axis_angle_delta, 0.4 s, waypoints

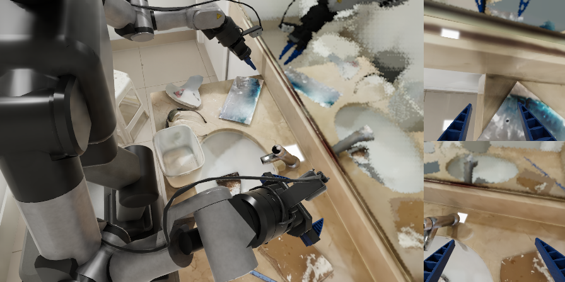R 435 -324 210, 79 20 -58, 24 -97 -1, 101. L 563 329 64, 61 -16 -78, 9 -96 26, 56. Camera 179 -461 740, 15 54 -83, 97 -25 1

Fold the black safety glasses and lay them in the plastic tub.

left position: 1.3 -0.5 -2.2; rotation: -0.25 0.57 -0.78 0.2; gripper: 0.0
